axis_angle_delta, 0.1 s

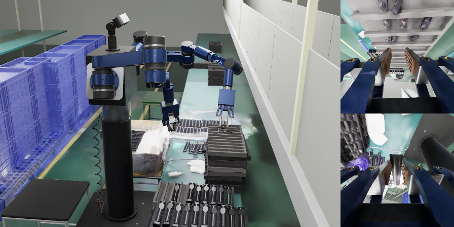R 255 -80 227, 1 45 -89, -94 -29 -16, 20. L 518 -53 247, -7 -55 -83, 100 -4 -5, 27. Camera 430 -1775 928, -10 93 -34, 99 11 0

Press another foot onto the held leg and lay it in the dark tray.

right position: 0.0 0.0 0.0; gripper: 0.0
left position: 3.4 0.0 -0.9; rotation: -0.57 -0.70 0.43 3.5; gripper: 2.7
